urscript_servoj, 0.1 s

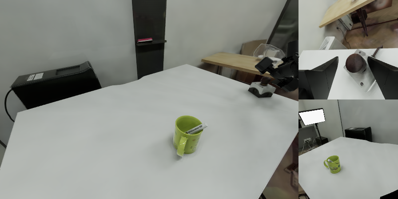R joints -45 142 101 5 7 41, 445 -469 100, 49 -65 -58, -85 -22 -47, 59. Camera 286 378 381, 69 -45 -56, -55 -83 -2
servoj([-0.7815, 2.4765, 1.7589, 0.0917, 0.1166, 0.7072])
rq_move(80)

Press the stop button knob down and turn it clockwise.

servoj([-0.7899, 2.4881, 1.7310, 0.1567, 0.0827, 0.6707])
rq_move(77)
